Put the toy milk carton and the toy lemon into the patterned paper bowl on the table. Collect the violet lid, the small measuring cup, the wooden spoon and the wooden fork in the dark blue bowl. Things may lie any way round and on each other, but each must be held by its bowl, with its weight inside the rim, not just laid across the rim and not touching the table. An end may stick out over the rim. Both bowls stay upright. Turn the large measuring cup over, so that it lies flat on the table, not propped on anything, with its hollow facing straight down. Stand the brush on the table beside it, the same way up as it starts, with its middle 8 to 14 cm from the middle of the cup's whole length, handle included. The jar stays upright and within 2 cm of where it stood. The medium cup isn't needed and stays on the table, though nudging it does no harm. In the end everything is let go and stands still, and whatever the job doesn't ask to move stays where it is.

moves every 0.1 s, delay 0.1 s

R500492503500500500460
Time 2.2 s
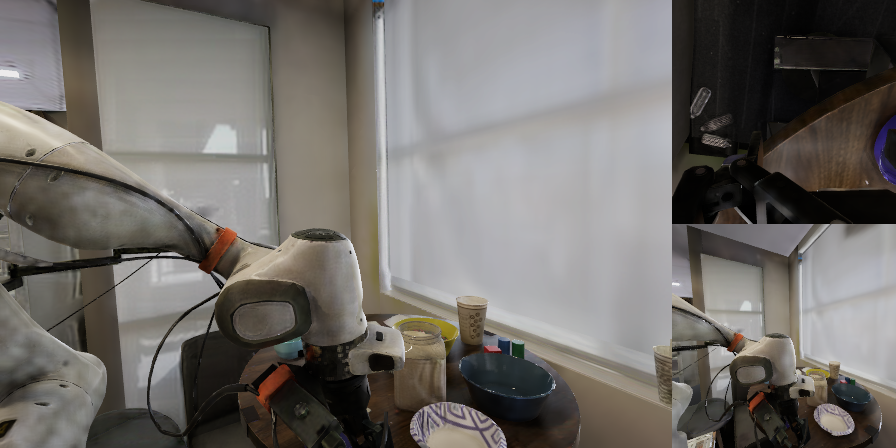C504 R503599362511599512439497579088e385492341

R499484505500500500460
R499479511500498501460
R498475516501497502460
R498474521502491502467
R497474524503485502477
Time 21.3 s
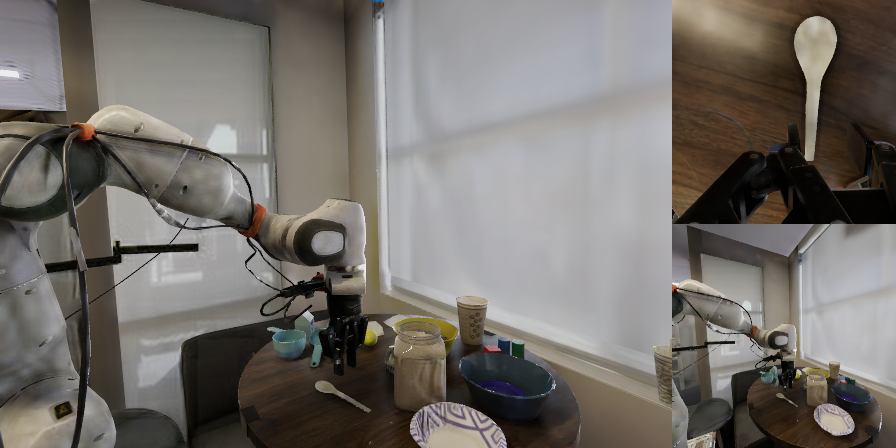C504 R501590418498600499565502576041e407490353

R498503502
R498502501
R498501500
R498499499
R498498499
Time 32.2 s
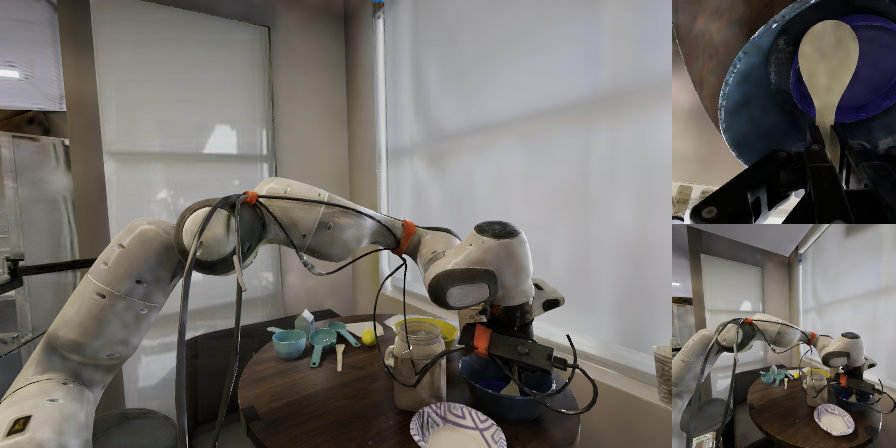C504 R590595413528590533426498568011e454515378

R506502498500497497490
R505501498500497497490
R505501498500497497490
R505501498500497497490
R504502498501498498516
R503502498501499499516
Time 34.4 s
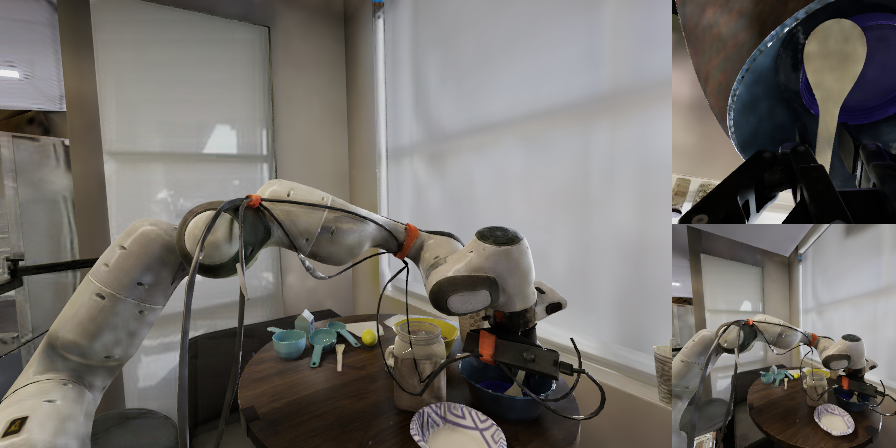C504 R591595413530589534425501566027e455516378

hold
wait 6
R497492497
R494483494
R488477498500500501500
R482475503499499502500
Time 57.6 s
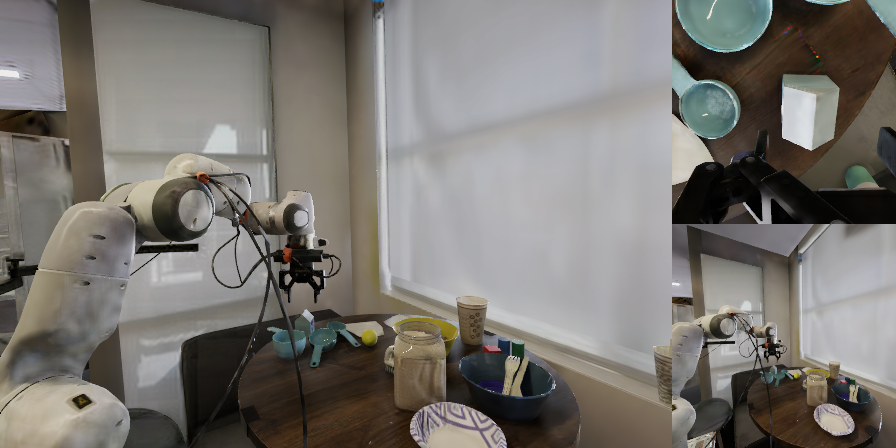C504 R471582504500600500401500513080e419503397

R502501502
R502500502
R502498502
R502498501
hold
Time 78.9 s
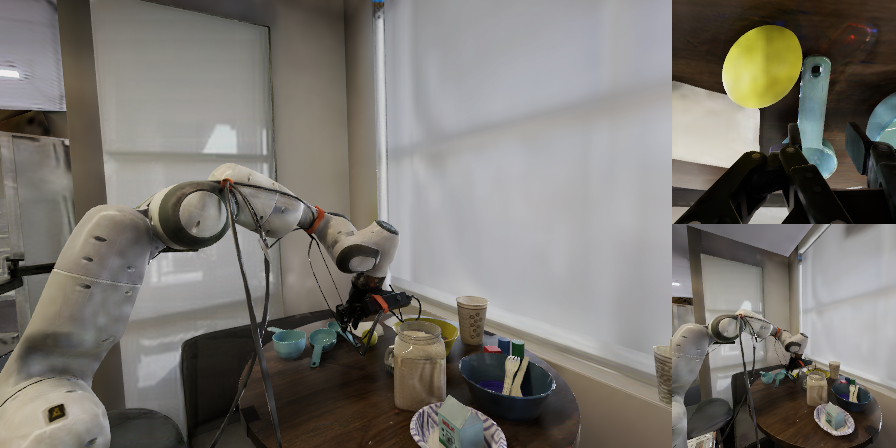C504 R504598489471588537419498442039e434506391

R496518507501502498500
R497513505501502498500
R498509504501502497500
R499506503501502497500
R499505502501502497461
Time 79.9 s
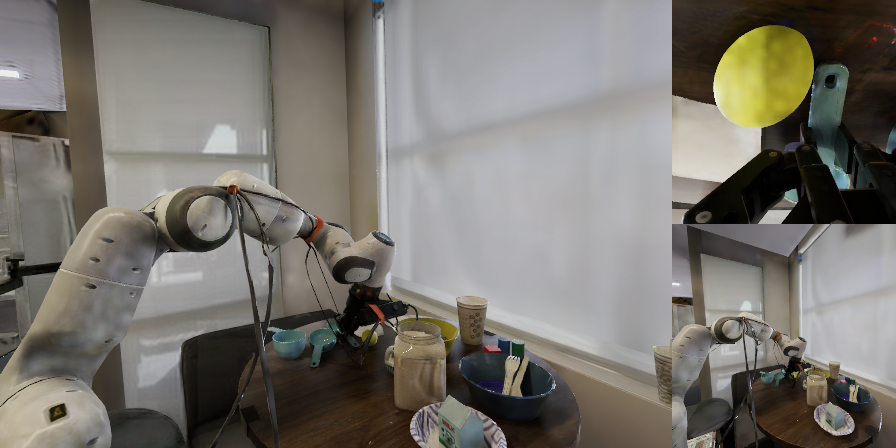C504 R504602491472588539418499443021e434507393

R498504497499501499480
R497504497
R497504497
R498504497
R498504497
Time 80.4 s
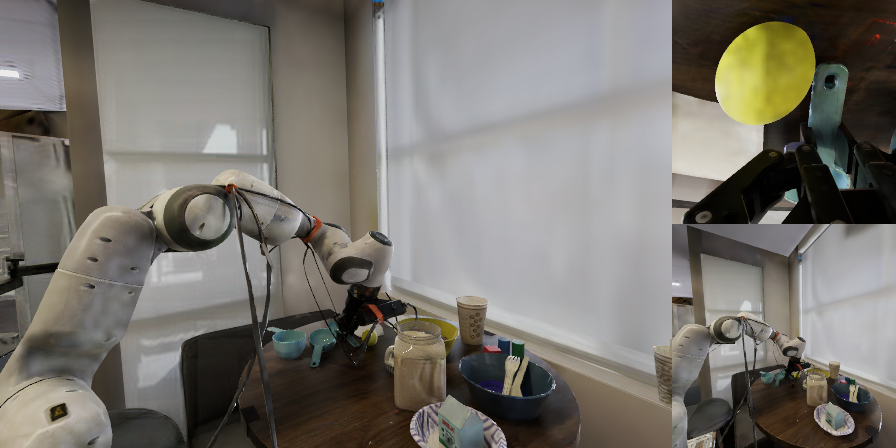C504 R504603492474588539417501444021e433506392

R498495496
R498485495
R499475490
R501465485
R503460478
R506458472
R505468475497500502490
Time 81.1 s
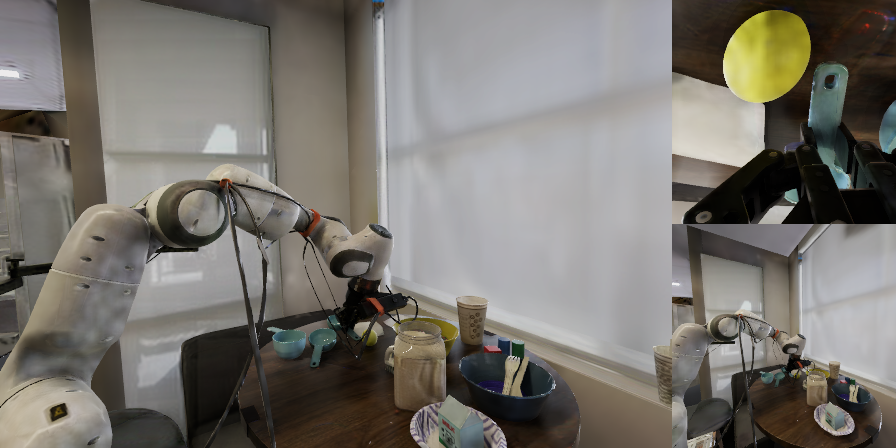C504 R505596490475588541418502443021e432505390

R502478481497500502490
R500488487497500502490
R498493491497500501490
R498495492497500501490
R499494492497500501490
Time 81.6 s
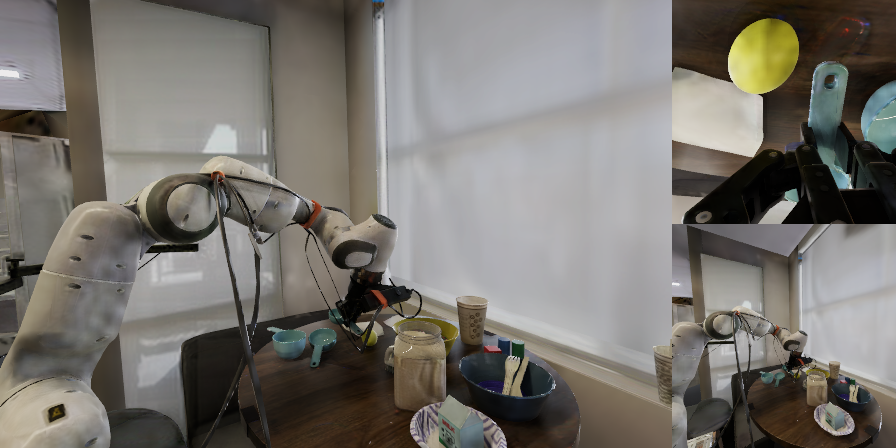C504 R506591486474588541418502444021e431503387

R499493493497500501490
R500493495
R501494497
R502497500
R502499501
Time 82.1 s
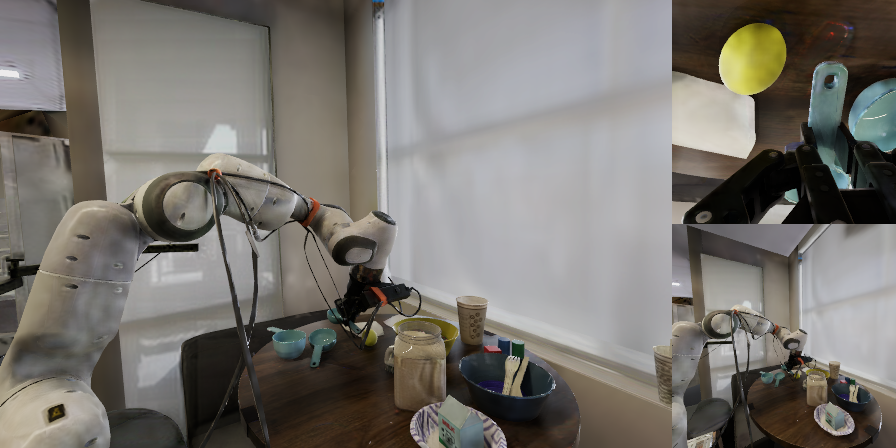C504 R505589484474588539418500443021e431502386

R502501502
R502501502
R502502502
R502502502
R502502502
R502502502
R502502502
R501502502
R501501501
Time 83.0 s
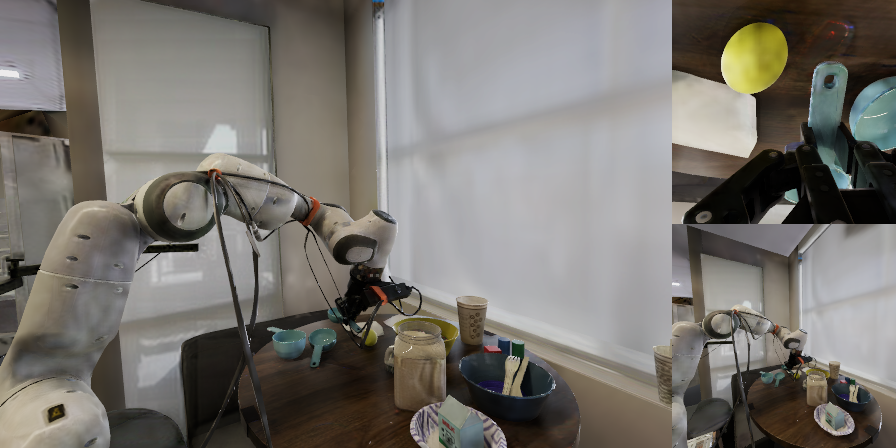C504 R505589484474588538418500443021e431502387

hold
hold
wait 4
R506492491
R512484483
R521477475
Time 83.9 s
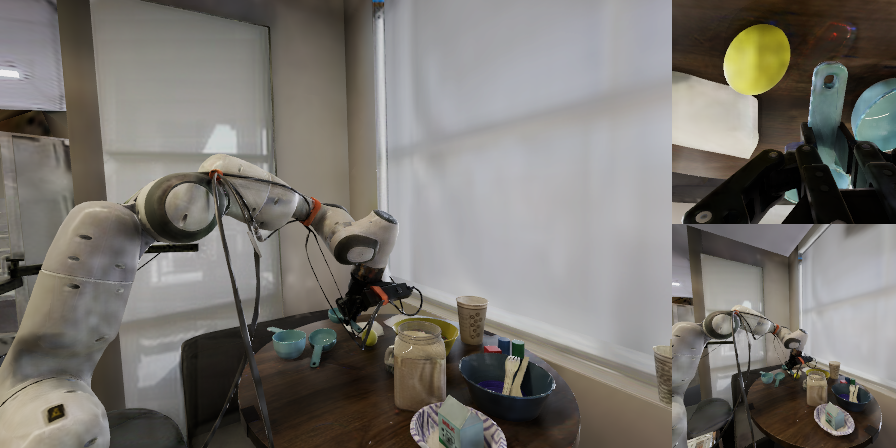C504 R507588483473589538418499443021e432503386

R526473471
R528473469
R529474470
R529477472
R530479473501497499490
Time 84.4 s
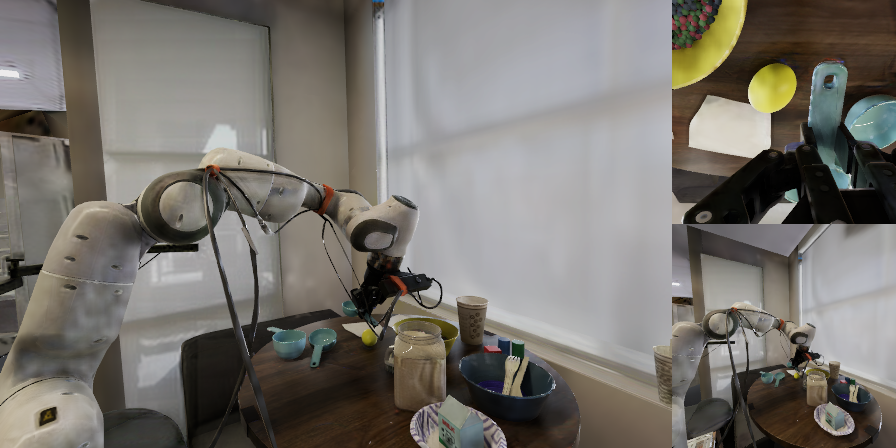C504 R517580473474589538416498446021e434503384

R532482474501497499490
R534485475501497499490
R536487475501497498490
R537488476502498498490
R538489475502499497490
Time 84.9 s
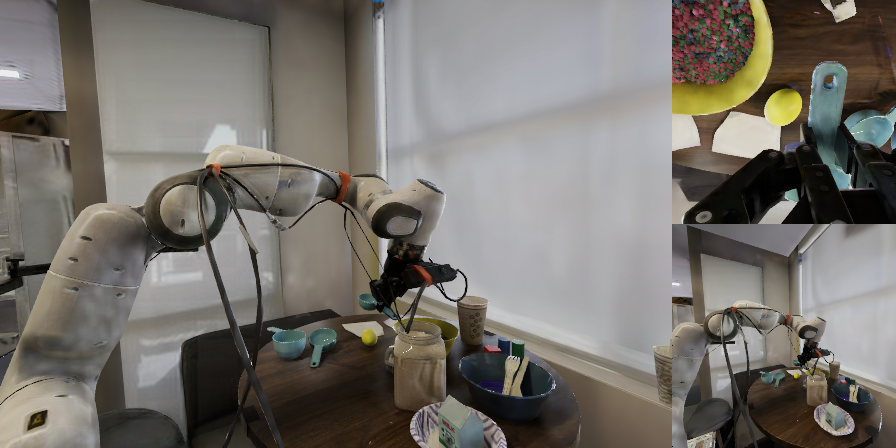C504 R530571460474589538415498447021e440505381

R538489475502501497490
R537489475502503497490
R536490475502504497490
R536491474502505497490
R535492474501505497490
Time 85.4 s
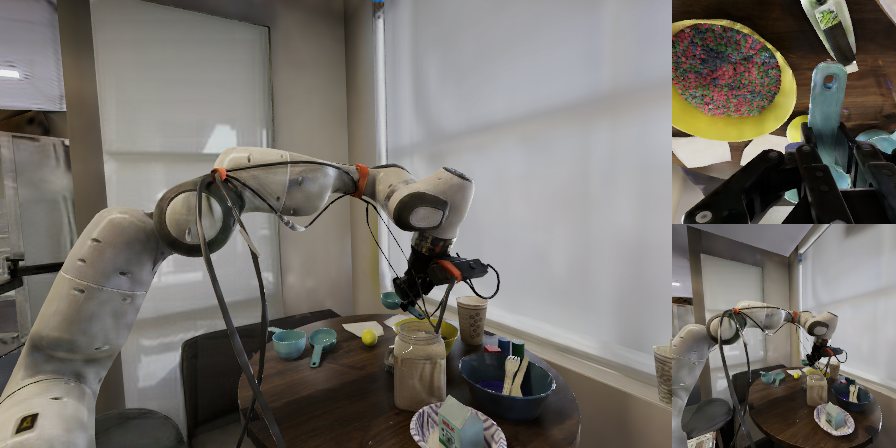C504 R542568449479589540412500452021e445508379

R535493473500506497490
R534494473500507497490
R534497471499507498490
R533498470498508498490
R533501469496508498490
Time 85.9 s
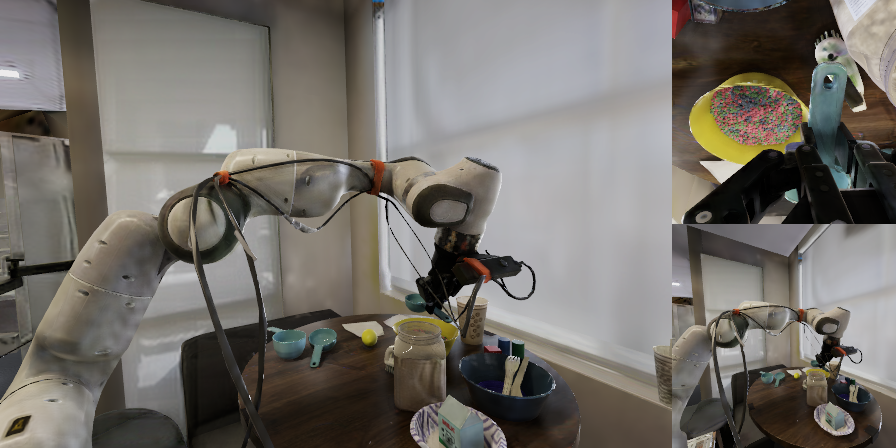C504 R555566434486591540408503461021e450511377

R533503468495508498490
R531507467494508498490
R531509467493508499490
R529514467492509499490
R528516467491509498490
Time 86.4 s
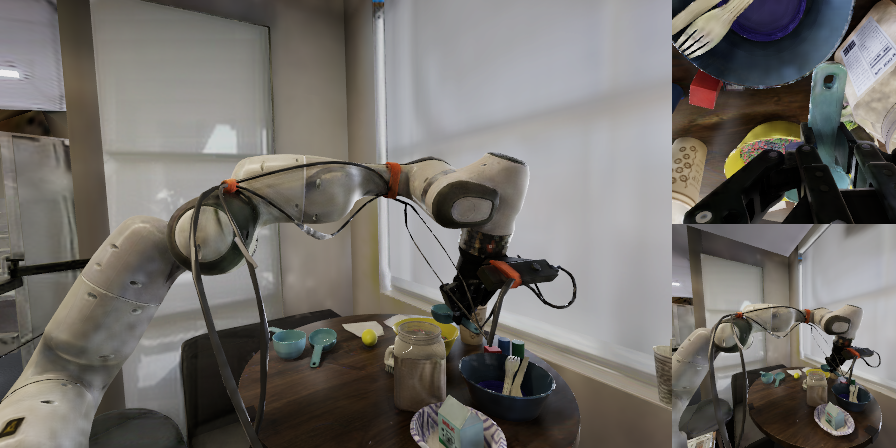C504 R566568420491594533404501472021e455515375

R526522468490508498490
R525525470490508498490
R523530474491508497490
R522532479492507496490
R518526486494505496490
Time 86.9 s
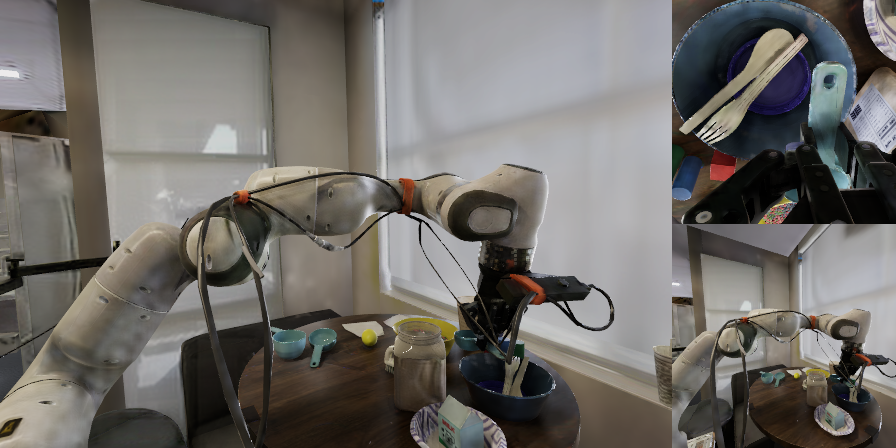C504 R572577408493597522402498480021e458519375

R512525492496503497490
R509522496498502497490
R507520498499502497490
R506518498499502497490
R504514499499501497490
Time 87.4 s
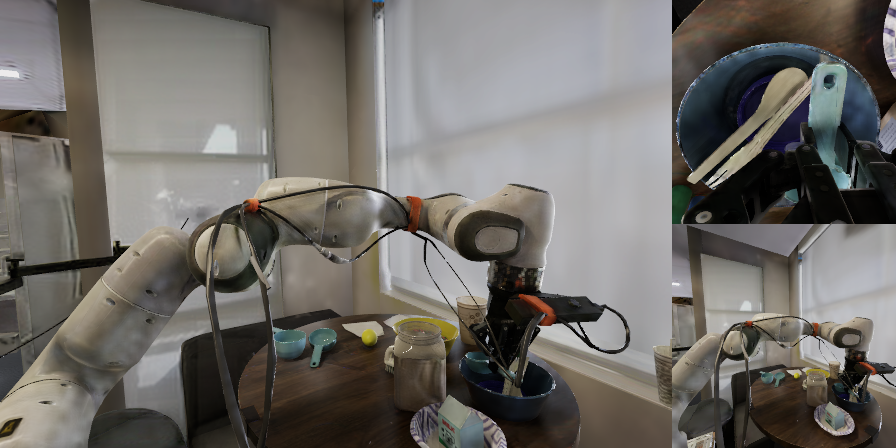C504 R575586404494598518401497484021e460521376

R504512500499501497490
R503511501500501497490
R503511502500501497490
R503512501500501497490
R503512501
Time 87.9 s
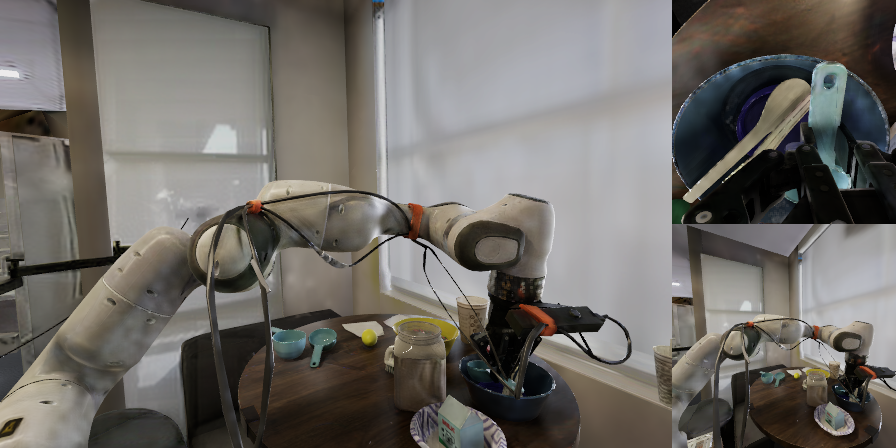C504 R575590404495598517401497484021e460521376

R503509501
R503506502
R503504502
R503504502
R503504502
R503504502
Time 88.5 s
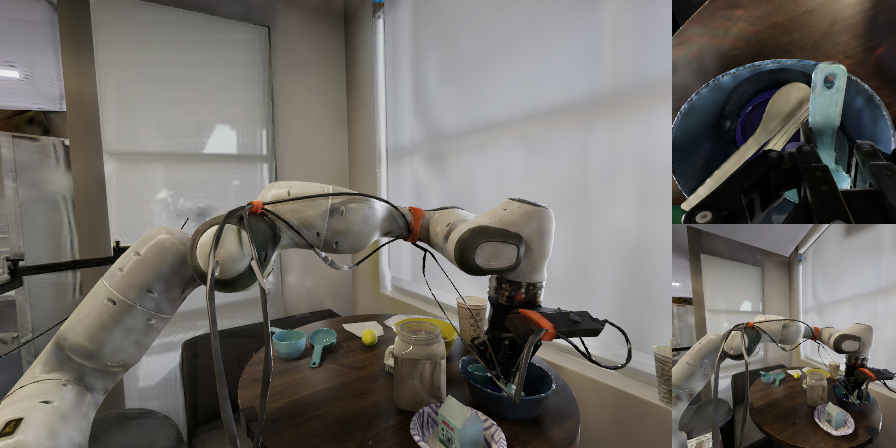C504 R576592404495598517401498485021e460521377

R501504501
R499503501500500499517
R497501500501500500517
R497500500501499500517
R498499500501499500509
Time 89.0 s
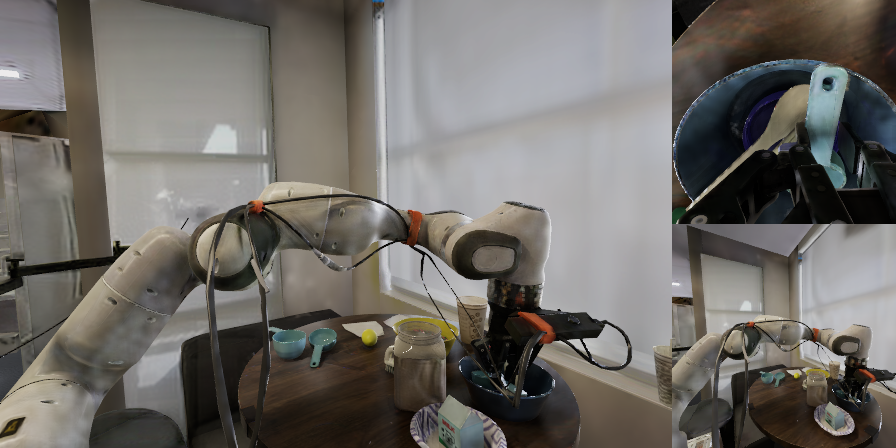C504 R577594404497599516401499486037e459521377

R498495501
R499494501
R499495501
R500497501
hold
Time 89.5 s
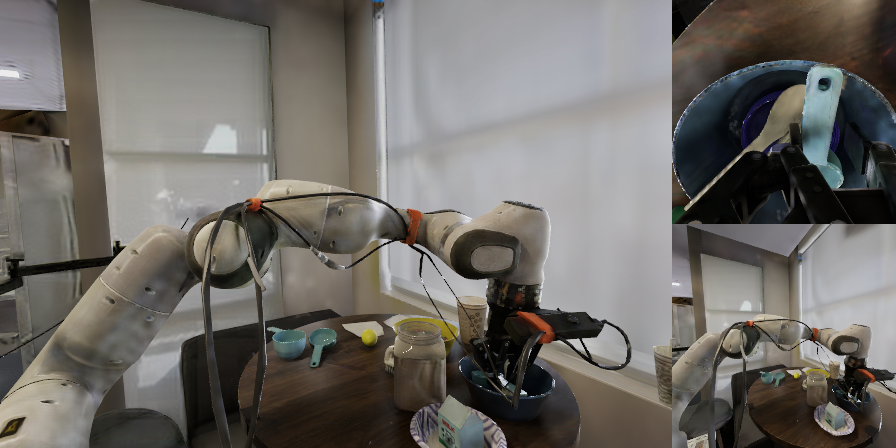C504 R576592404498599517401500485038e459520377

hold
R500502501
R500502501
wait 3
R501491500
R501481498
R500471503500501500500
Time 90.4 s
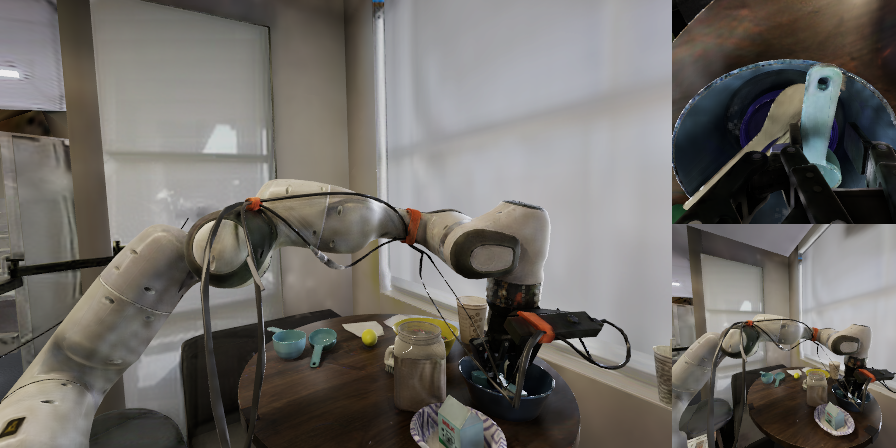C504 R576592404497599517401500484038e459520377

R500463507500502500500
R499460516500506500500
R498460524500510501500
R496463531500515501500
R494467535500519501500
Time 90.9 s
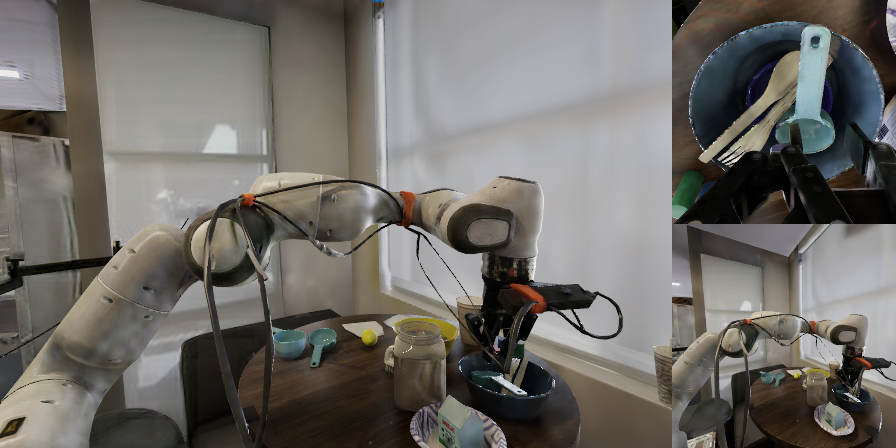C504 R576580409499598518401501488038e458519377

R492471538500523501540
R489473538500526501540
R486476537499528502540
R485478535499530502538
R483484533499530501528
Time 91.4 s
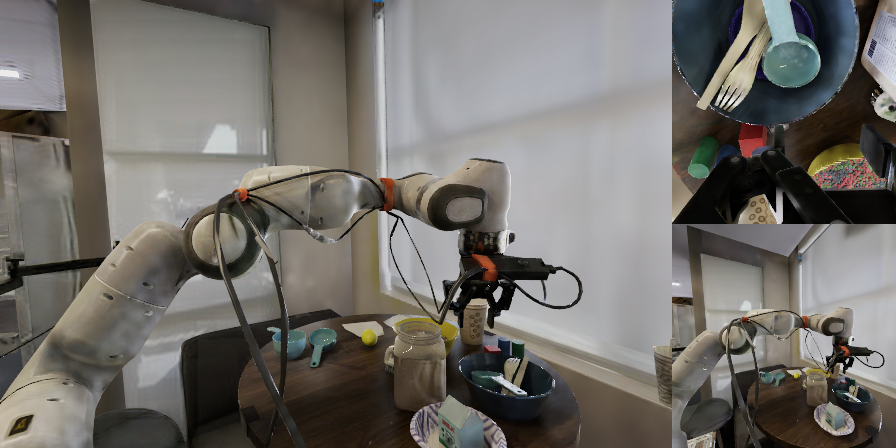C504 R571570425502598520401499514064e455517381

R481488532498530501519
R477494530498531501510
R475497529497531502500
R473500527497531502500
R472502525497531502500
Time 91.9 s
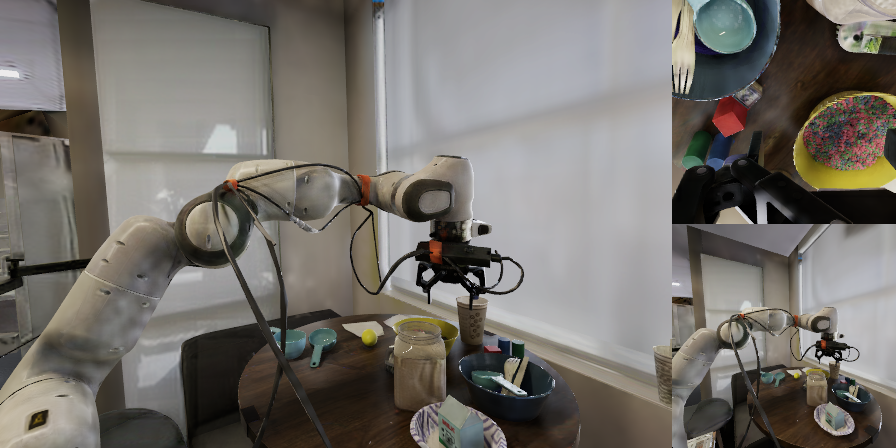C504 R562567442505598519413495549088e447513387

R471504524497531502500
R471505523497530502500
R470507523497530502500
R471507523497530502500
R471508523496530503500
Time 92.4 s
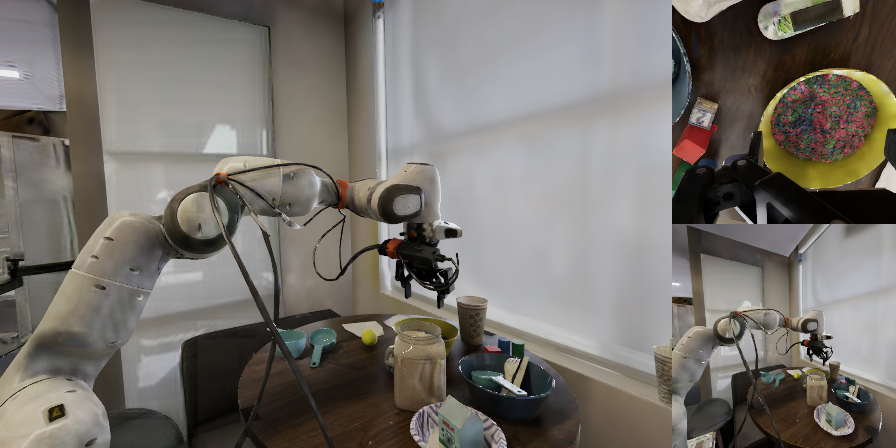C504 R551569454505599515433492574088e440510390

R472508522496531503500
R473509522495531502500
R473509522495530502500
R473509522494530502500
R474510522494530503500
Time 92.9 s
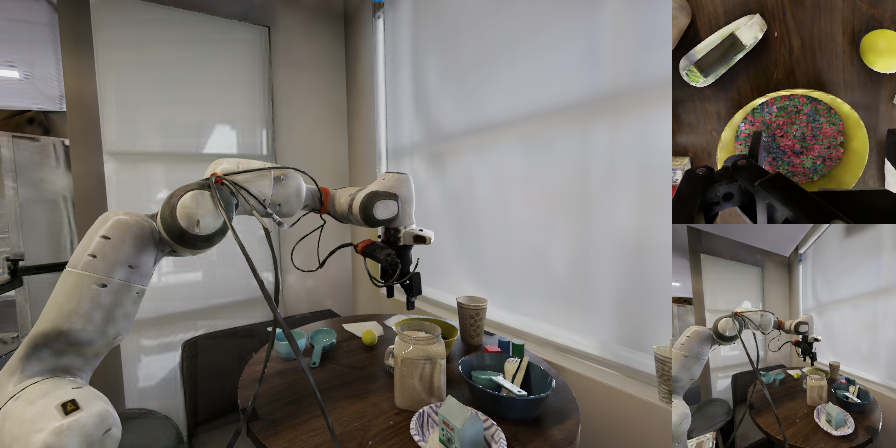C504 R537574468503599510465491593088e435509395

R475511522493529503500
R476513522492527503500
R478516523491523502500
R482515522491520501500
R490511516492515499500
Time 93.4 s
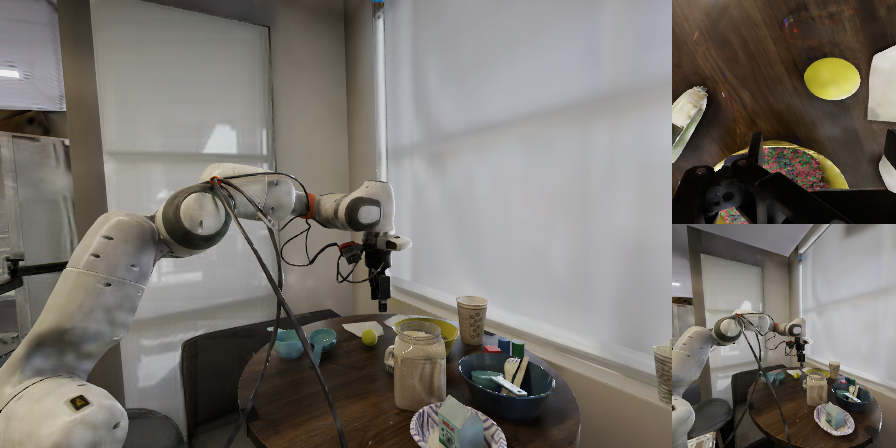C504 R524579478498600506493494600088e432510399

R495510512493511498500
R498509509494509498500
R499508507495507498500
R500507506495506498500
R502507504496505498500
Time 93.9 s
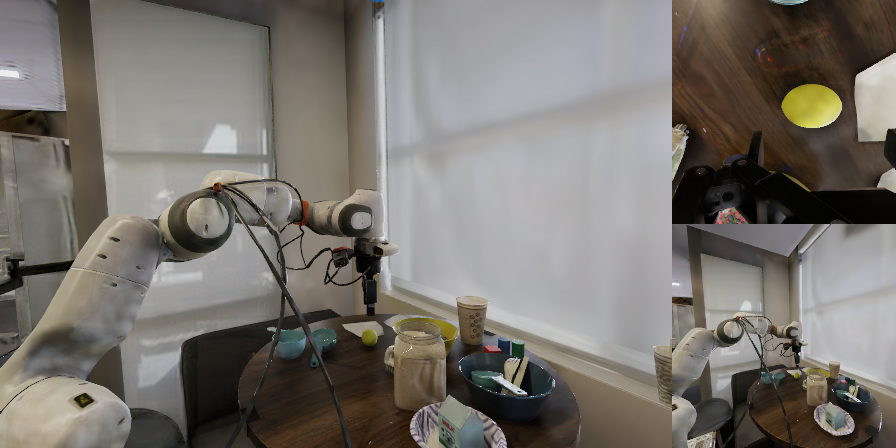C504 R520583483498600503501497600088e431512403

R505508502496505497500
R506508501497505497500
R507509501497504497500
R507510501497504497500
R507510501498504497500
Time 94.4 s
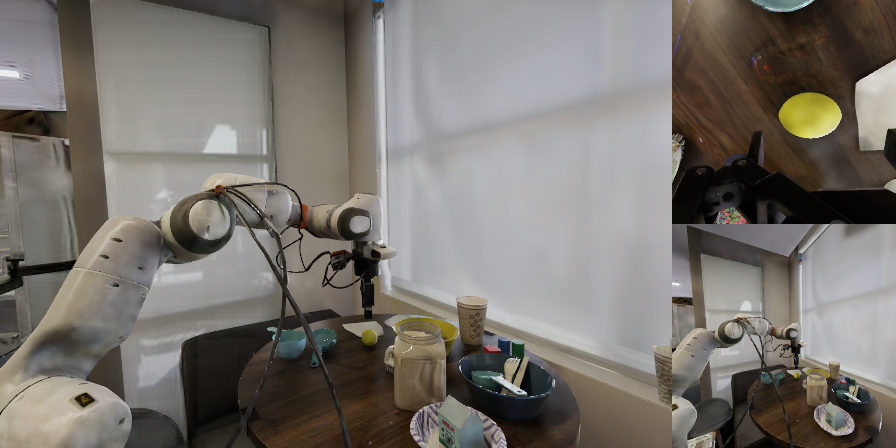C504 R519586484497600501502499600088e431513404

R507507501498504497500
R506505501498504497500
R506502501498504497500
R506501501498503497500
R506501501498503497500
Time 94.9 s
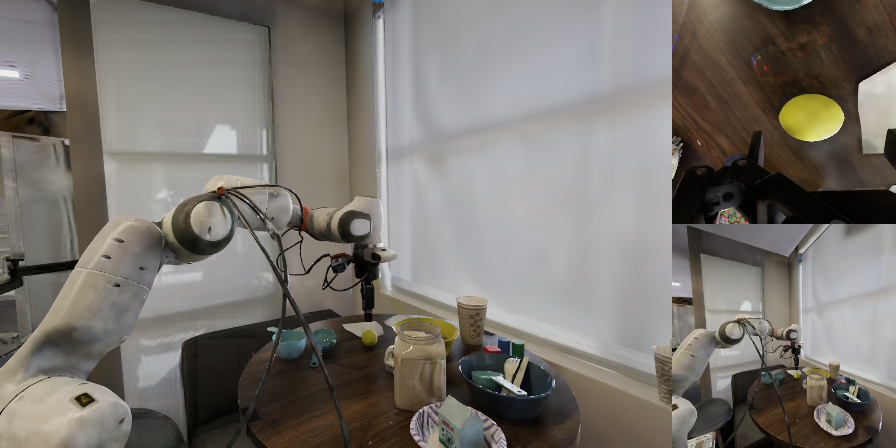C504 R519587484497600501502499600088e431514405

R506501501498503497500
R506501500498503497500
R506501500499502497500
R505500500
R503500499
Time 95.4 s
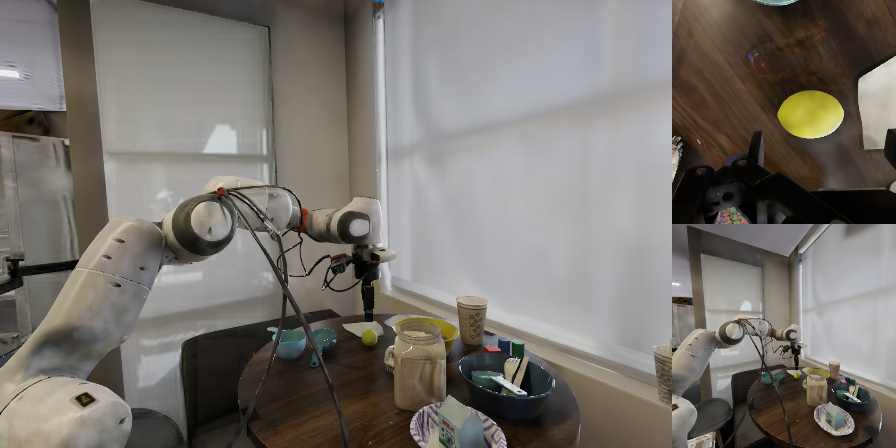C504 R520588485499600500505500600088e431514405

hold
hold
hold
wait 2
R499513499
R499525497
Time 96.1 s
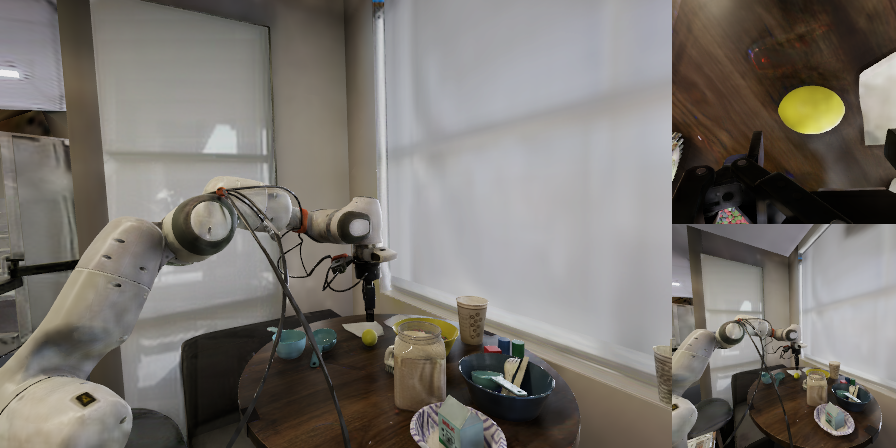C504 R521588484500600500505500600088e430514405

R498536497
R497541496
R496534497
R495525499
R495516500
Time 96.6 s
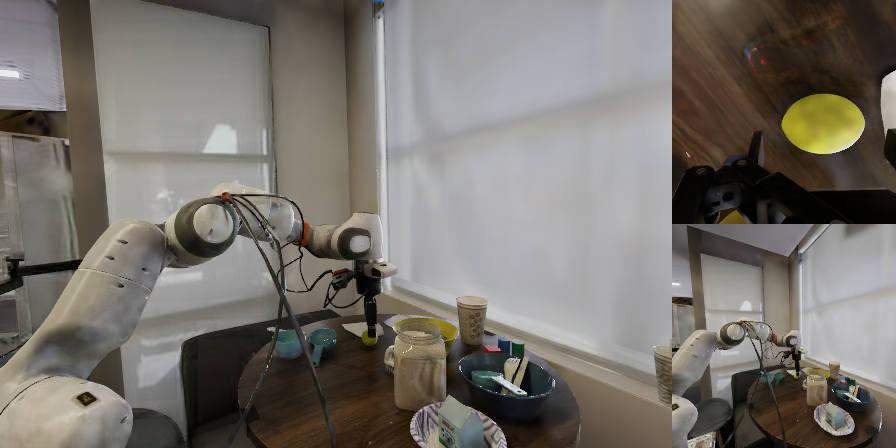C504 R522600483502600498506501600088e430515407

R494511501502498502500
R494507501502498502500
R494505501502498502500
R494503502502498502460
R494502502502498502460
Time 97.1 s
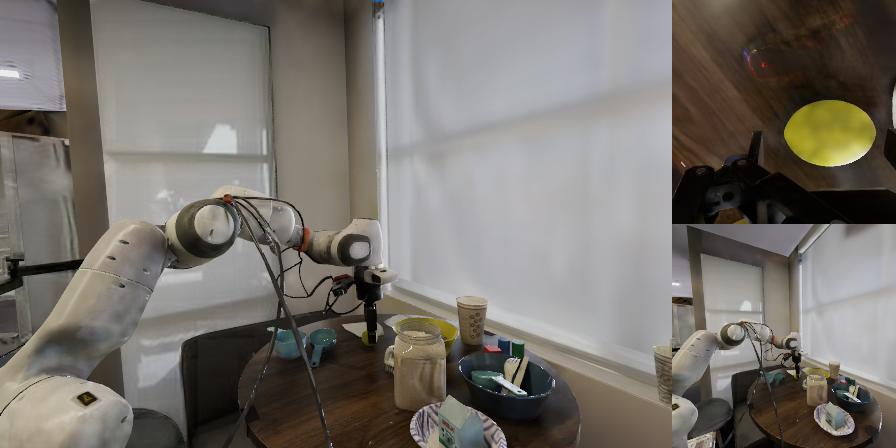C504 R522603483502600498506502600085e430516407

R494502502502498502460
R494502502502498502460
R495502501502498502460
R495502501502498502460
R495502500502499502460
